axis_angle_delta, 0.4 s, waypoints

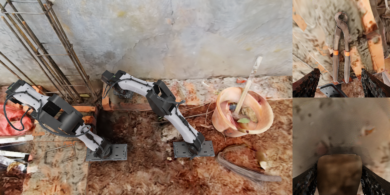R 339 129 18, 29 -11 -95, -32 -95 1, 64. L 168 489 118, -3 -6 -100, 88 -48 0, 66. Camera -177 32 948, 46 -2 -89, -4 -100 0

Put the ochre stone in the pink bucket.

right position: 0.0 0.0 0.1; rotation: 0.84 0.37 -0.40 0.7; gripper: 4.5
left position: 0.0 0.0 0.0; rotation: -0.54 0.78 -0.32 0.4; gripper: 6.6
